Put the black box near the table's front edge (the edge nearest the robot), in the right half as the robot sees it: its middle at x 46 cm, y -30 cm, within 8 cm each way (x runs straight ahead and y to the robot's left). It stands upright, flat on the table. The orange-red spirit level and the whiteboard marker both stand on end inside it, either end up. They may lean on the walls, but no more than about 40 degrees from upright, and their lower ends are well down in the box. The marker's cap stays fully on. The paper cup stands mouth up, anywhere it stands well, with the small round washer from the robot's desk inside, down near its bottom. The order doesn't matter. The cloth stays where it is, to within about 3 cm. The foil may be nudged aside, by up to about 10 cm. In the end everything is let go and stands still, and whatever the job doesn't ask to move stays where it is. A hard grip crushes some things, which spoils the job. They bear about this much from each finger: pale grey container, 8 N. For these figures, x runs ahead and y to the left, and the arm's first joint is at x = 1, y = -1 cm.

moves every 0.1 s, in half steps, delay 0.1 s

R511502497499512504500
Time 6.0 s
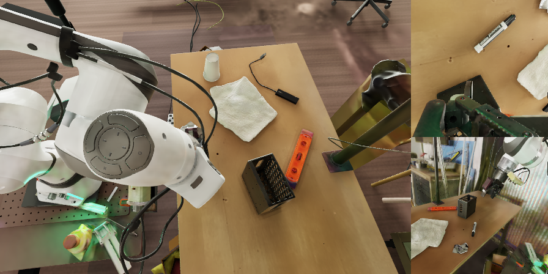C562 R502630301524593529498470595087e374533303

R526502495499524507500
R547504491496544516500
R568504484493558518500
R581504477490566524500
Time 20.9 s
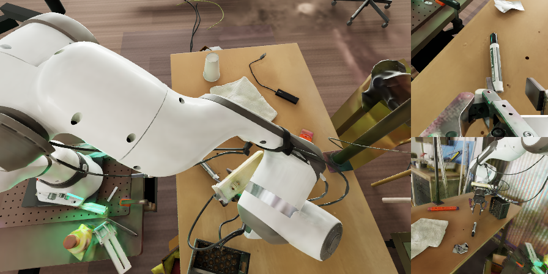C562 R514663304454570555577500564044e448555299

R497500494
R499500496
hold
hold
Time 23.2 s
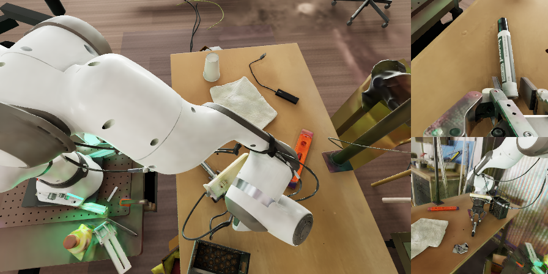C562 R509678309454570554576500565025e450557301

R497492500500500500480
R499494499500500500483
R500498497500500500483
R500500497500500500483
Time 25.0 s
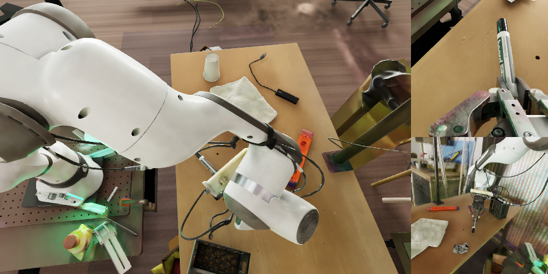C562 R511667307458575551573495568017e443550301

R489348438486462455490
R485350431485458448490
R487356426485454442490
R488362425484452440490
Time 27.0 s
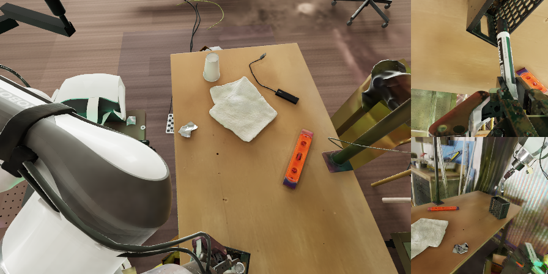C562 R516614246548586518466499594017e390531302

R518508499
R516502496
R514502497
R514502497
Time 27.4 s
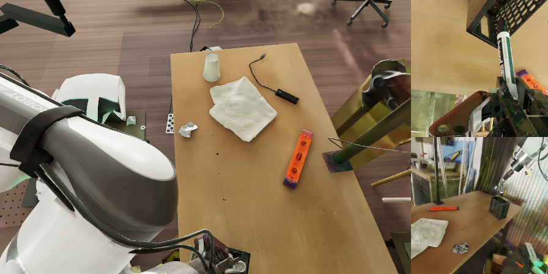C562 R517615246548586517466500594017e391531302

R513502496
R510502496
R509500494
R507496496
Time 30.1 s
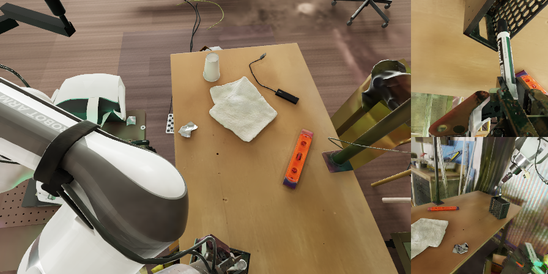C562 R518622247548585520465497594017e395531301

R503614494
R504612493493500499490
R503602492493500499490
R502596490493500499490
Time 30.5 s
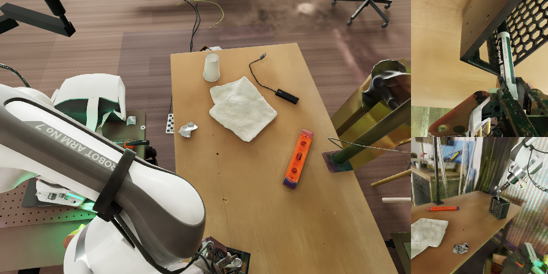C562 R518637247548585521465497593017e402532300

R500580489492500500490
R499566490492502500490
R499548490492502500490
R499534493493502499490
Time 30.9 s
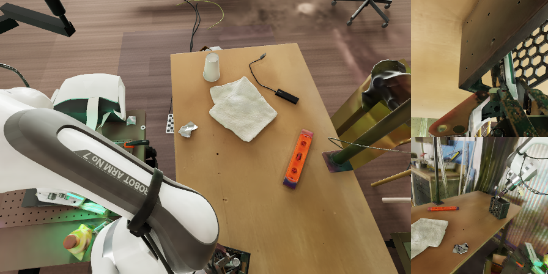C562 R519648247548585521464497593017e410534299

R497520491493500499490
R497512491493500499490
R497508491493502499490
R497506491493502499490
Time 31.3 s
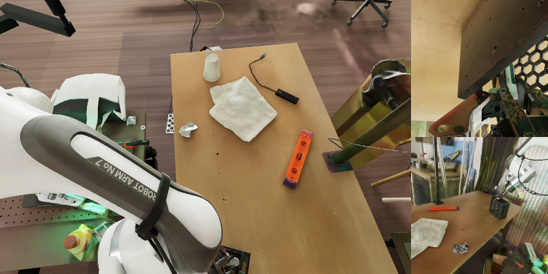C562 R519651247548585521464497593017e412534299

R497506491493502499490
R494508494494500500490
R496508499
R496506499
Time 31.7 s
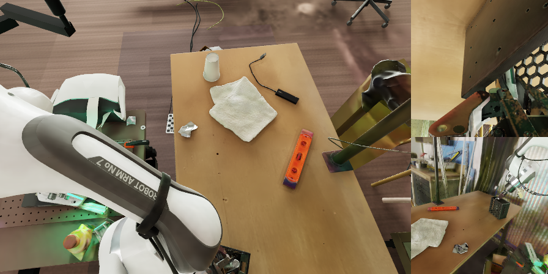C562 R519651246549585519465499594017e412534299

R497502500
hold
hold
hold
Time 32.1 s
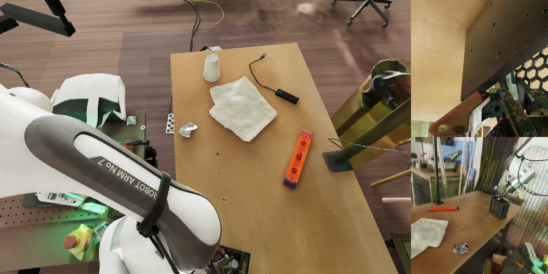C562 R518652246548586519465500594017e412534299

R501498501500500500514
R501498501500500500507
R500498500500500500507
hold
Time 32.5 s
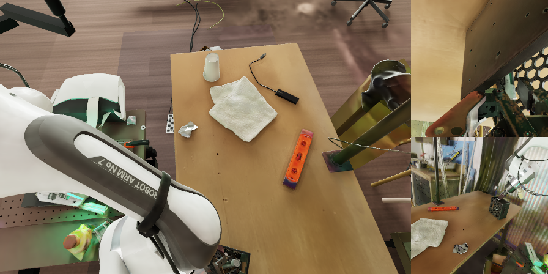C562 R519652246548586519465500593026e412534299

hold
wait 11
R492480497
R480462494
R476436498500498500500
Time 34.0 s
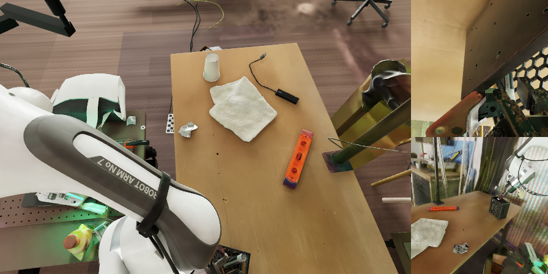C562 R518651245548586518464500593024e411534299

R473414510503496500500
R491410537506490500540
R507416561508484500540
R542432588508478500540
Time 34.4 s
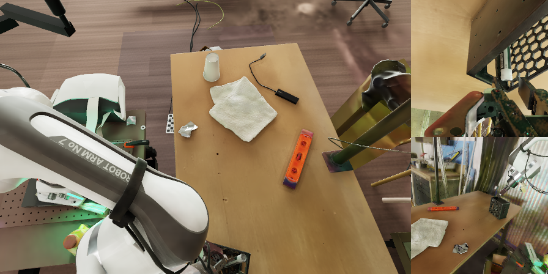C562 R518638246549585519461502592037e403532300

R575444611507472501537
R602466627506468503528
R618484631504464504519
R622514624504464507510
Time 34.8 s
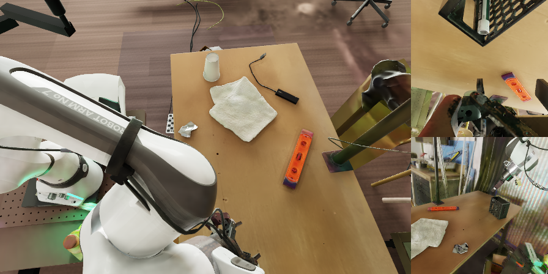C562 R527630261548583527449502586069e402532301

R626538617504464507500
R629564612504462504500
R629580609503460503500
R628598604504460501500
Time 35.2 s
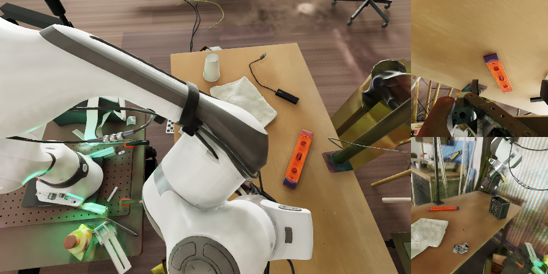C562 R543632279543583535435501576074e414535304

R628606604504460501500
R625618604504460501500
R625624604504460501500
R616620596506462500500
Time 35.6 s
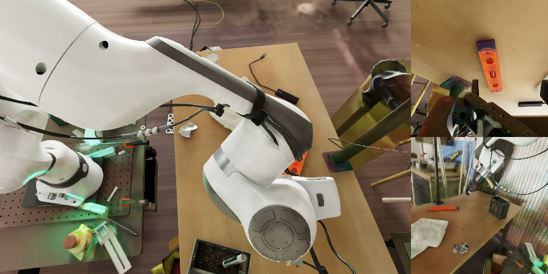C562 R560647297534583543420502561074e435544307

R607612589507464501500
R587590566508472500500
R570570549508478500500
R546546527508486500500
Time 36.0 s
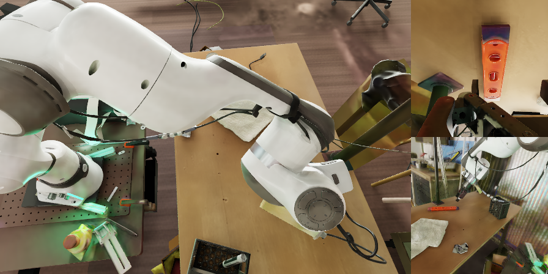C562 R571659308528584547413502550074e448554309

R530526516508490500500
R515514510508494500500
R508510509510494502500
R506510511510496502500
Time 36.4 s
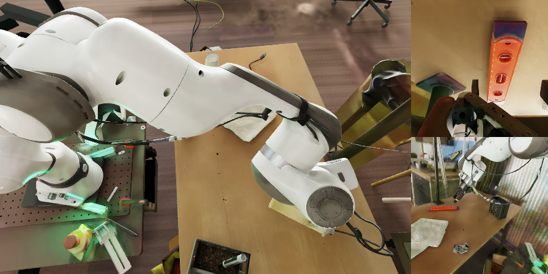C562 R576662309527584548412502547074e453559309

R503514511510496502500
R504516510507496501500
R503514506
R504508504
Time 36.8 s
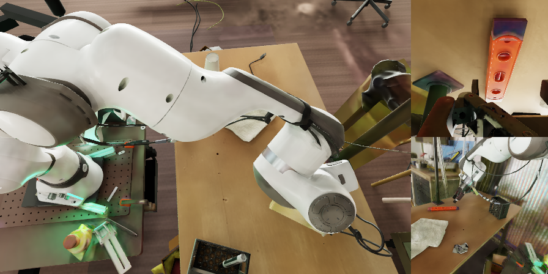C562 R576663310526582551411500545074e454560308

R503502503
R501496501
R499494501
R497496500
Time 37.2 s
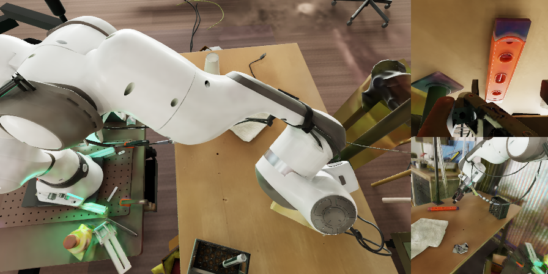C562 R576664310526582552411500545074e455561308

R496498499
R496498499
R496498499
R496498499
R496498499
R496498499
R496498499
R496498499
R496498499
R496498499
R494498500
R494498500
R498516510499504501500
R500534520
R507562533499506501500
R518584544500508500500
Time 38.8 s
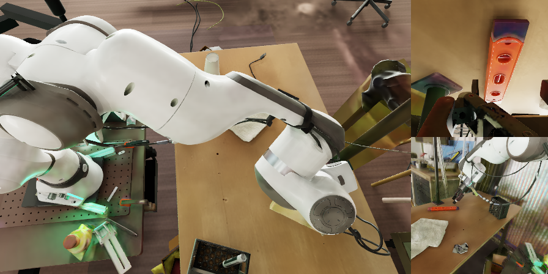C562 R576665311525582552411499545074e455562308

R527586538499508499500
R529580530496506499500
R528560517496504496500
R530540510496504496500
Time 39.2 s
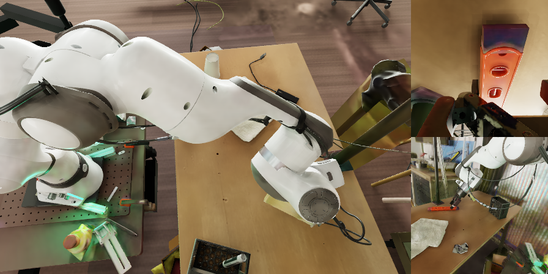C562 R575675317524582552411497546074e457564310

R532524505496502493500
R533516502496502493500
R531514503496502493500
R530514502497502494500
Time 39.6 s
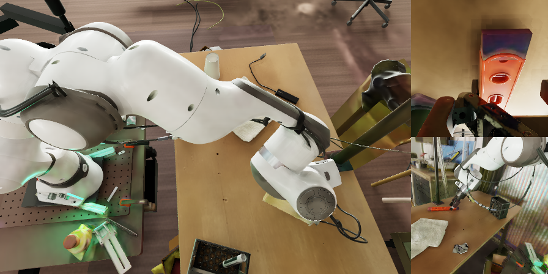C562 R575676317524582552412497547074e458566310

R528516503497502494460
R528516503497502494460
R524516502497502494460
R517514503497500497460
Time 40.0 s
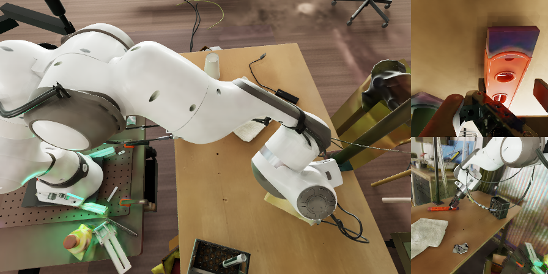C562 R577677318526582551412498548056e459566310

R510508502499500499460
R503504500499500499460
R499504499500500500460
R497502497500500500460
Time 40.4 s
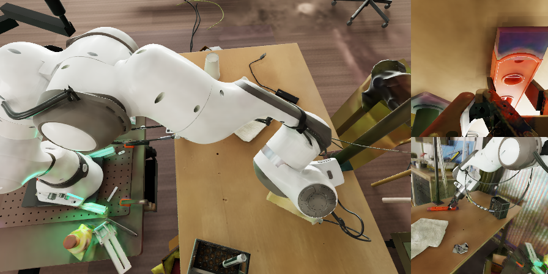C562 R579678318527582551412500548042e460568310

R497502497
R497502497
R497502497
R497502497
R497502497
R497502497
R497502497
R497502497
R497502497
R497502497
R497502497
R497502497
R496482499
R494460497
R485420487493498504490
R475380477486498506490
R449344460476496513490
R424322454467496518490
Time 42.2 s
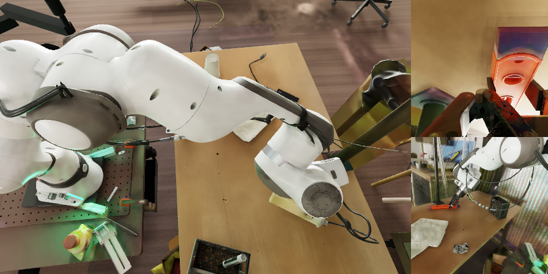C562 R580671313527585545411503546042e456564311

R397318444462496524490
R379322437457496525490
R371330431454498528490
R368336428453500526490
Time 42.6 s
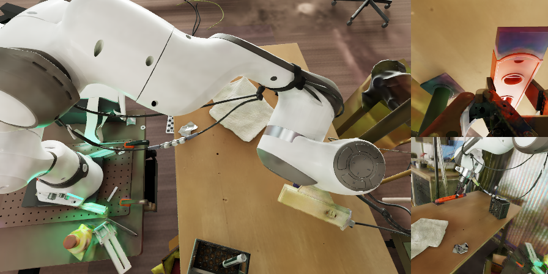C562 R571650304519594528409506541042e447554313

R368344422452500525490
R368350420452500525490
R365358417452500525490
R365364411450502524490
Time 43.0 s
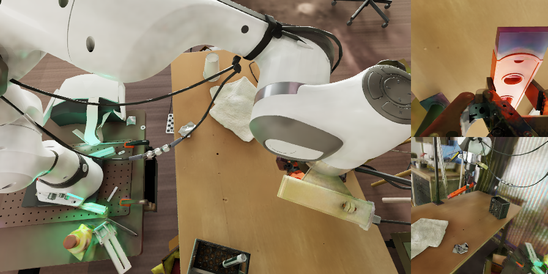C562 R557629291507600504406505535042e435544313

R362376405449502522490
R359384403450502521490
R354398397450502521490
R350406393449502519490
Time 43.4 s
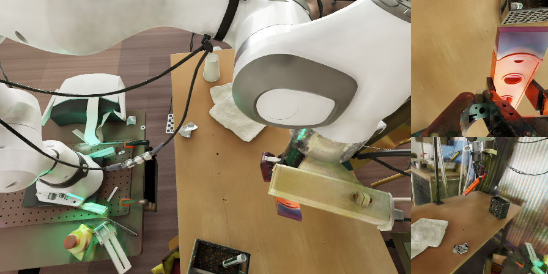C562 R539611275495596474404503529042e423538311

R343422385449502516490
R338432384449502516490
R337446385450502515490
R337454388452500514490
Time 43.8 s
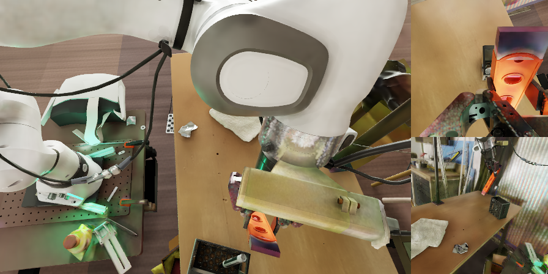C562 R523603259487587452403499525042e413534308

R366478415462502507490
R393500440472502503490
R425514467482504498490
R452518480487504496490
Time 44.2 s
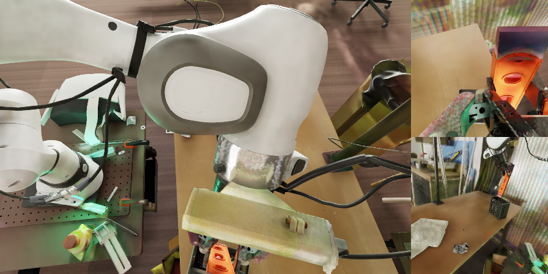C562 R506603246481575437403495523042e402532304

R472506488492504491490
R483494489493504490490
R486484489492506489490
R489478489493506487490
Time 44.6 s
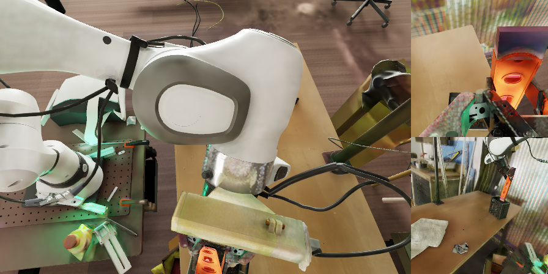C562 R504606246480574436403494523042e400532303

R489476489493506487490
R489476489494504489490
R489480491496504490490
R490488496497502494490
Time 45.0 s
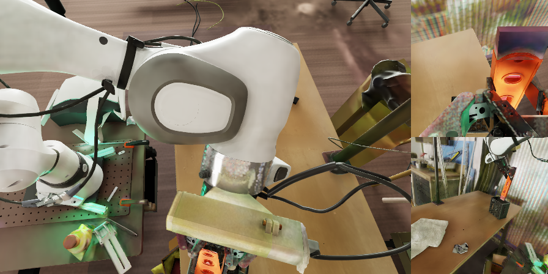C562 R503605245481573435403497525042e399531303

R493494499
hold
hold
R503504500
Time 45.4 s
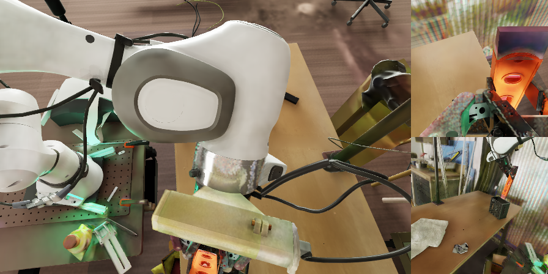C562 R502603244483574434403500525042e396531302

hold
R503500497
R503500497
R503500497
R504500499
R504500499
R504500499
R504498499
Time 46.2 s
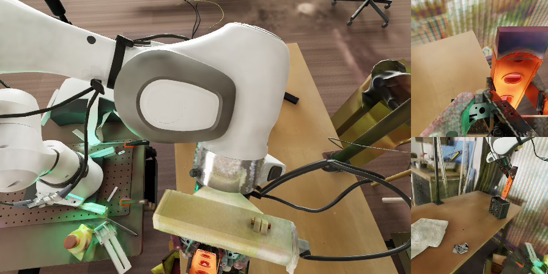C562 R502604244482573434403499525042e396531302

R504496499
R504494499
R501496499
hold
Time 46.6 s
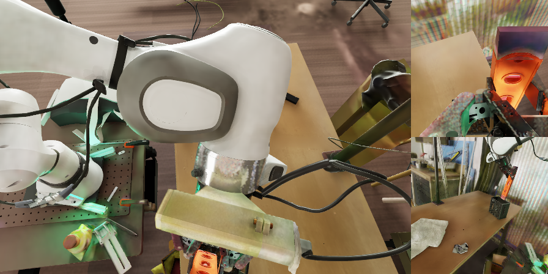C562 R502604244482573434403499525042e397531302

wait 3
R500514500
R500530500
R500558500
R500586500
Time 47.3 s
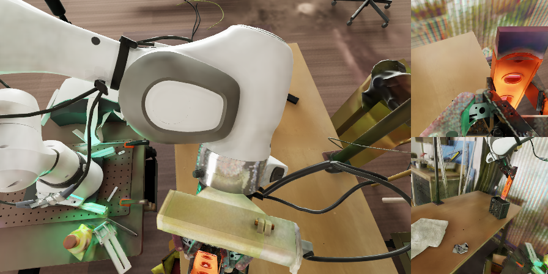C562 R502605244482573434403499525042e398531302

R499606501
R496614501
R494612500
R494608500
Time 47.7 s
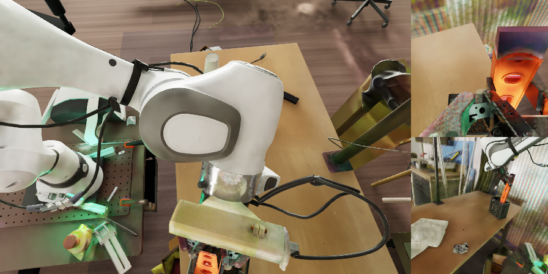C562 R503618244481573434403498525042e402532304

R496600499
R496592499
R496576499
R494562500
